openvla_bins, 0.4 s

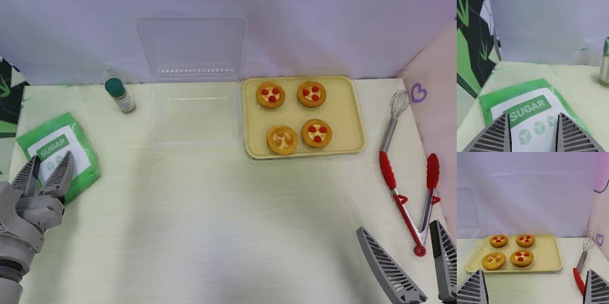R 281 129 454, -10 -78 62, 99 -5 10, 119. L -374 18 589, -16 -65 74, 99 -13 10, 58. Camera 625, 6 -30 -95

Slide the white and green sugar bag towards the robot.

128 128 128 128 128 128 252 145 147 127 129 130 133 122
